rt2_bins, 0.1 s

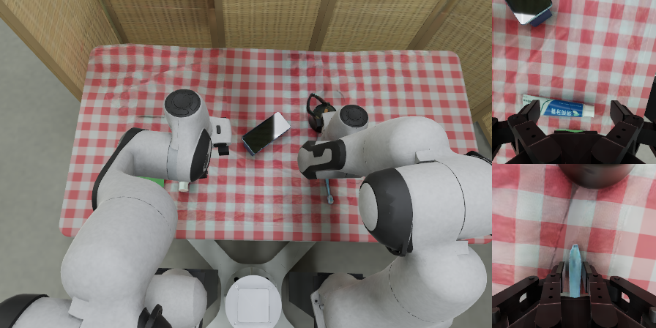R 435 -211 20, 0 0 -100, 13 -99 0, 22. L 373 170 182, 0 0 -100, -99 -11 0, 85. Camera 69 42 1092, 30 1 -95, 3 -100 0

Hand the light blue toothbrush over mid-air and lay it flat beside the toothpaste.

0 128 128 128 128 128 128 255 128 128 128 128 128 128 0
